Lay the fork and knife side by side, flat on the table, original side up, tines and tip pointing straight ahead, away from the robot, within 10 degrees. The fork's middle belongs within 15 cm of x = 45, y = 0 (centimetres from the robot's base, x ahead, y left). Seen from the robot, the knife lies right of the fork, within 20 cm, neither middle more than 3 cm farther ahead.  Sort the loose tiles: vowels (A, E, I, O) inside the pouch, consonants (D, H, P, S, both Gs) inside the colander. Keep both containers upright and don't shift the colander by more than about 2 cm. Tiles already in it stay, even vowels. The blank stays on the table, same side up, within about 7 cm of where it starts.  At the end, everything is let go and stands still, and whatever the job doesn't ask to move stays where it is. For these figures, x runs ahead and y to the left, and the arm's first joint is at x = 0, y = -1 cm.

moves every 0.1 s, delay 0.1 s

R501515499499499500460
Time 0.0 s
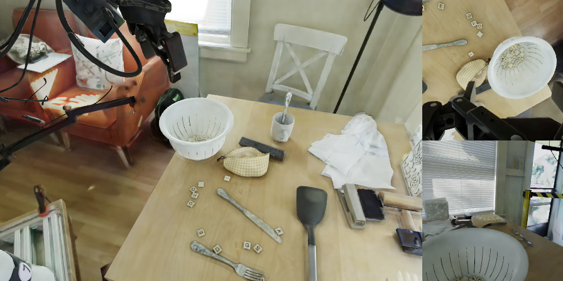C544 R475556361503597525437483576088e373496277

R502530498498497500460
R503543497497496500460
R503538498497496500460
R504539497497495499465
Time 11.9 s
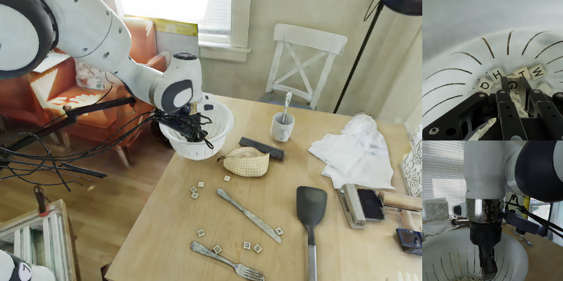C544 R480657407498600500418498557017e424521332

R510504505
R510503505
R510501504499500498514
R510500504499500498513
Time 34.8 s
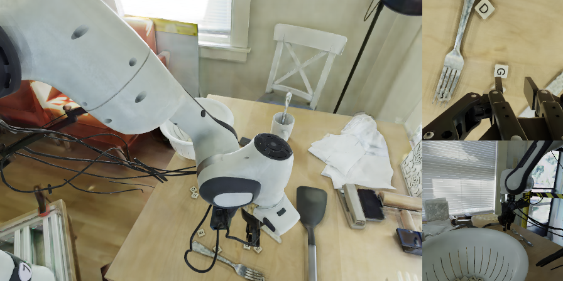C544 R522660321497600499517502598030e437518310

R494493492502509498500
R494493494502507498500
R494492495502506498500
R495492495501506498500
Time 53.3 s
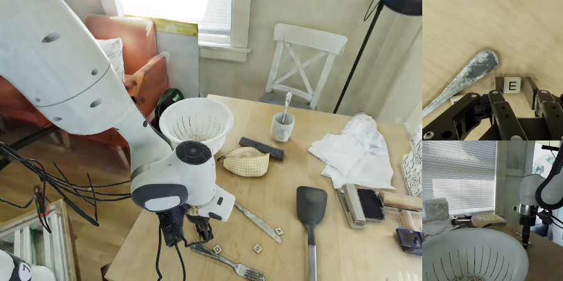C544 R488670329499600499461500592030e427511311

R498498499
R498498499
R498498499
R498498499
R498498499
R498498499
R498498499
R498498499
R499498500
R499498500
R499498500
R499498500
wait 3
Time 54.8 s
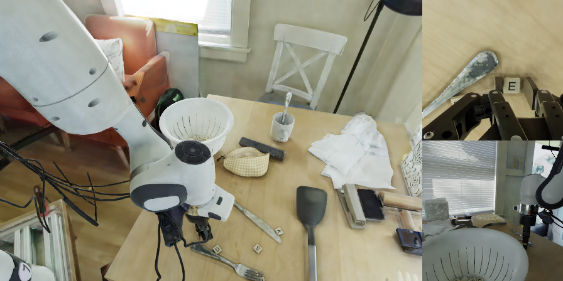C544 R488669329499600499461500592030e427511311

hold
R500500500500500500470
R500501500500500500470
R500501500500500500474
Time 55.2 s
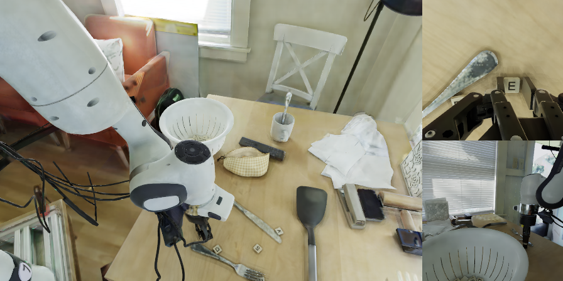C544 R488669329499600499461500592022e427510311

R500501500500500500483
R500501500500500500484
R500501500500500500484
R501495501
R502489501
R510478508500496500490
R517469513500491500490
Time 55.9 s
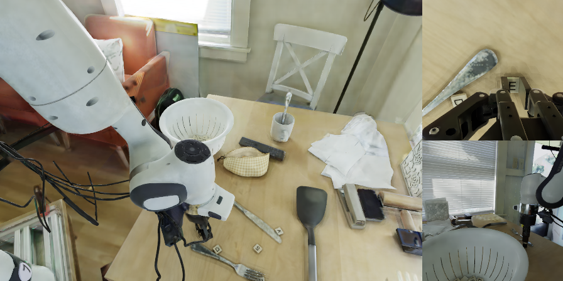C544 R489668330499600500461500592017e426510311

R526469520499483501490
R533473524498478501490
R527483518498482501490
R530490519497480501490
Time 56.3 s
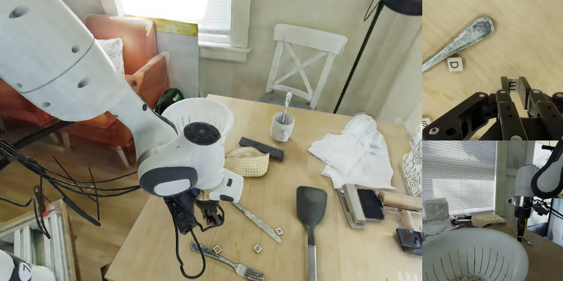C544 R495659336500600502448499586017e424508309

R532494522497478501490
R527498518497481501490
R533502521497480501490
R537505521497478501490
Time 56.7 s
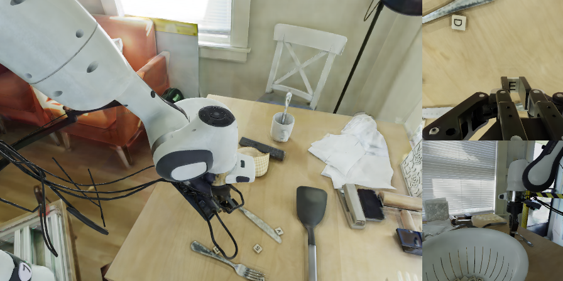C544 R502655342501600502433499574017e425509310

R532506516497482501490
R536508519496480501490
R538508521496478501490
R533509518496482502490
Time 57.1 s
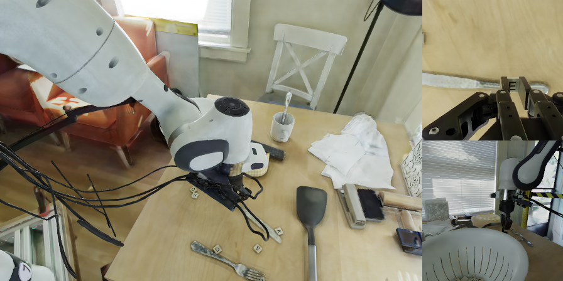C544 R511653348501600502420500560017e429512311

R534508523497480502490
R534508528497477501490
R528508523497482501490
R526508528497481501490
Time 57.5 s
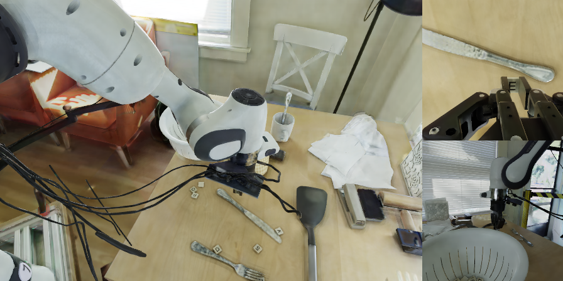C544 R520653356501600502408500540017e434517314

R524507533496478501490
R520507527496482501490
R519506532496481500490
R518506536497478500490
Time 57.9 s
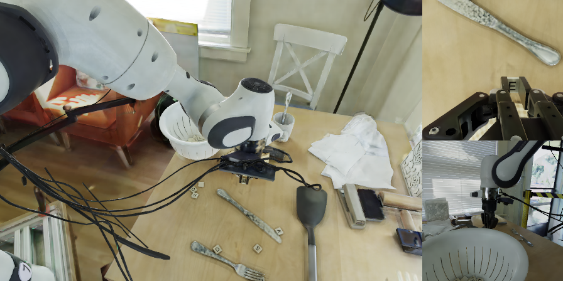C544 R524652365500600502403500523017e437521316

R515507528497483500490
R513506532497481500490
R513506535496479500490
R511506528496482500490
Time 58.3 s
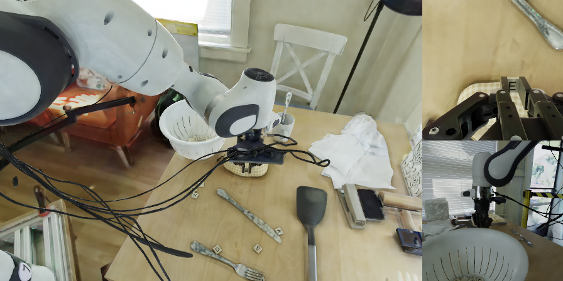C544 R526651375500600502400500503017e439525319

R511507534496481500490
R512508537496478500490
R511509530496483500490
R511512532496482499490
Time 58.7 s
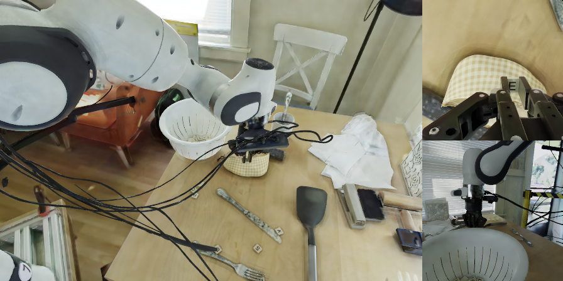C544 R527649385500600503401500484017e441529322

R511514531496482499490
R510514525496485499490
R510516524496486499490
R510518521496487499490
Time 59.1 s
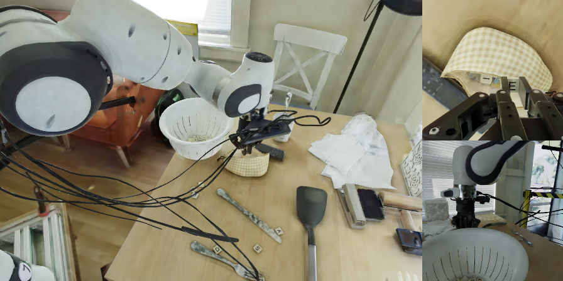C544 R528650393500600503405501470017e443533324

R509517517496490499490
R508519514496493499490
R508520510496496499490
R507520508496498500490
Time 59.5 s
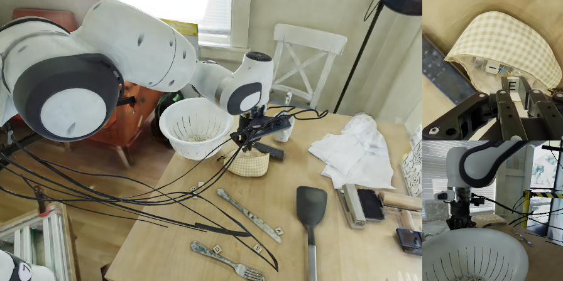C544 R529652398500600502408501462017e445538327

R507520507496499500490
R506519506496499499490
R506517505496499499490
R505516504496499499490
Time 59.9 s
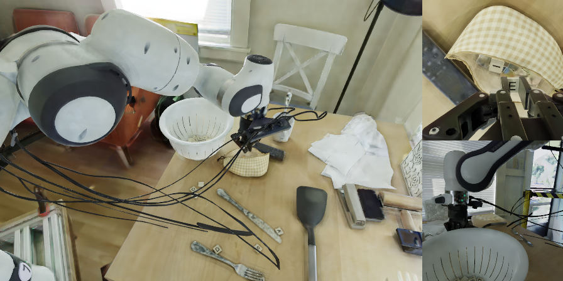C544 R530656400499600502408500461017e446541328

R505516503496499499490
R504515501496499499490
R504513500496499499490
R504511500496499499490
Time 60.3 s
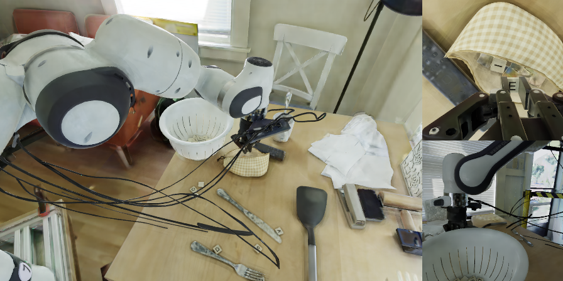C544 R530657400499600502408500461017e446543329

R504510500496499499490
R504510500496499499490
R503509501497500499490
R503507501498500499514
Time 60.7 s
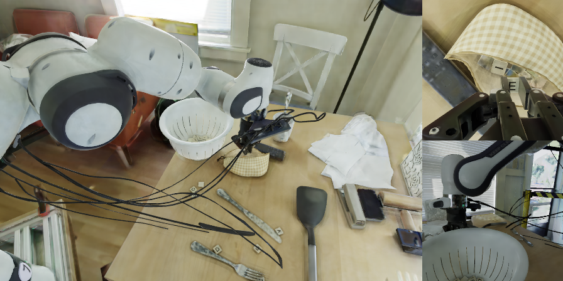C544 R530659400499600500409499459017e447544329

R502504500499501499514
R502501499499502499514
R501499499499502499505
R500498499
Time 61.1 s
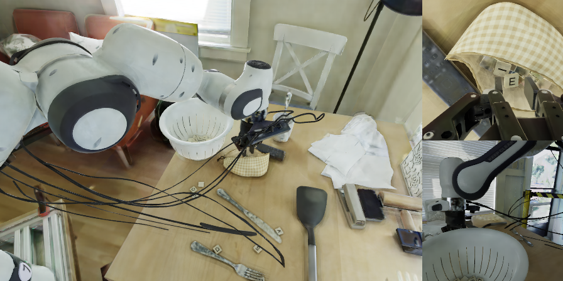C544 R531661401500600499409500459031e447546330

R499498498
R499499498
R499499498
R499499498
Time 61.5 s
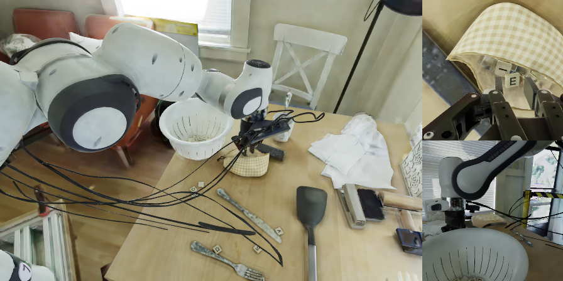C544 R531660401500600499408500460030e447546330

R499499498
R498499499
R498499499
R498499499
R498499499
R498499499
R499493497
R499487495
R500481481500505500500
R500478468500509501500
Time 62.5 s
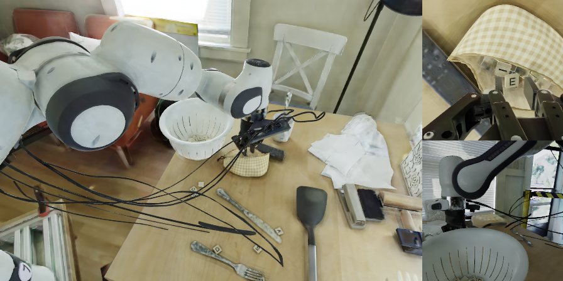C544 R531659400501600499408500461030e447545330

R500479462501511501500
R499482457502515501500
R498486455502518501500
R496490462503517501500
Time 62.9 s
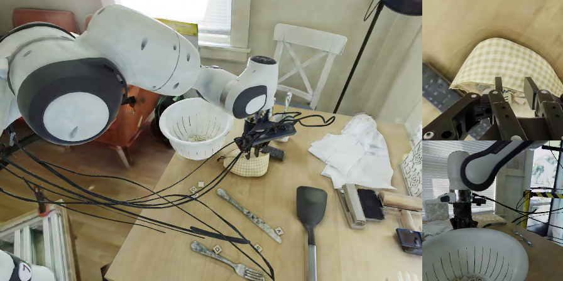C544 R533653389501600496404500471030e445538326

R495493462503519501500
R496494461504520501500
R496495465504518500500
R497495463504519500500
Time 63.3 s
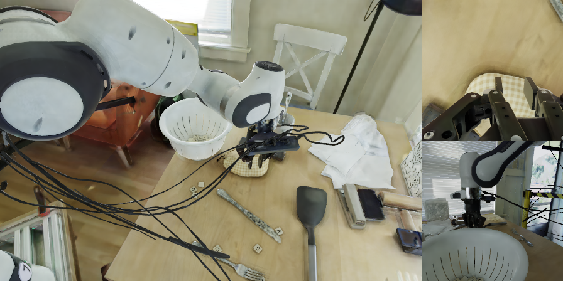C544 R533651374500600496400500492030e443530320

R497496461504520500500
R497496466504518500500
R497497464504519500500
R498497463504520500500
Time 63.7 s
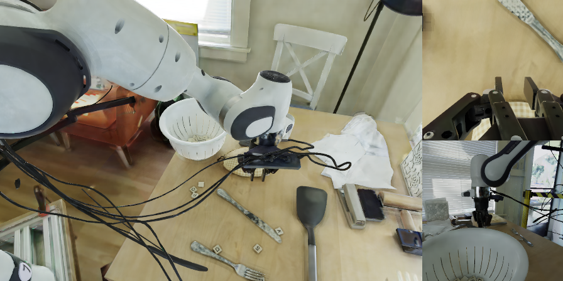C544 R533651362500600496400500508030e442526317

R498498466504519500500
R498499464503519499500
R497500463503520499500
R497501467503519499500
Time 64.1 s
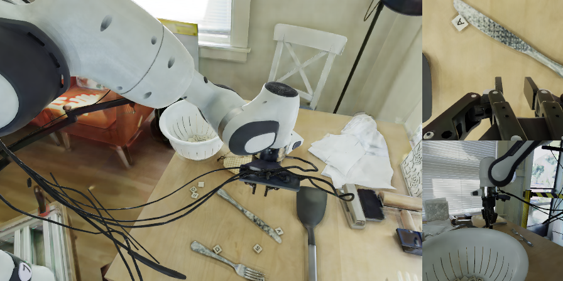C544 R533651349499600496404500527030e441523313

R495503466504519499500
R495506465504520499500
R495507468504519499500
R495508467503519499500
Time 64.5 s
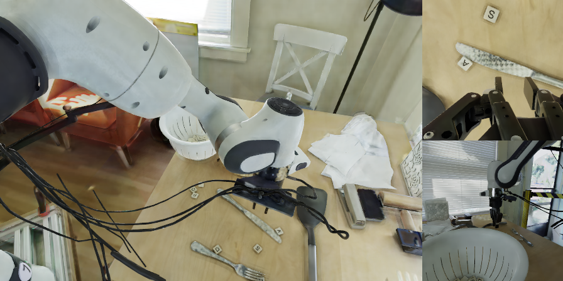C544 R532653335498600496412500548030e439520309

R495508470503518499500
R496507473503517499500
R497506480503513498500
R498504484503511498500
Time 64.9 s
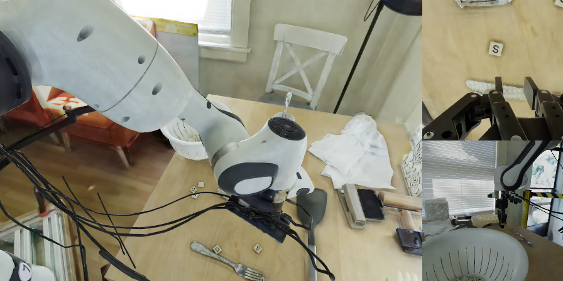C544 R530656324498600496421501562030e439519307

R498503488503510498500
R499502491503509499500
R500502493503507499500
R502501495503506499500
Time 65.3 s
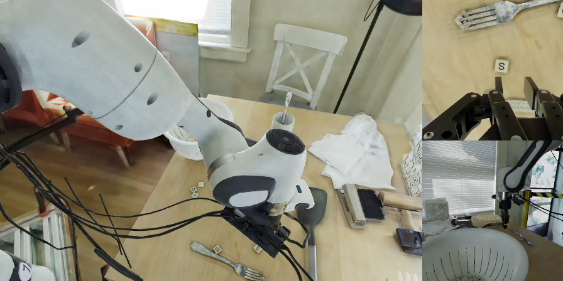C544 R528657320498600496427501568030e439518306

R502501496503505498500
R502501496503505498500
R502501496503505498500
R502501497503505498500
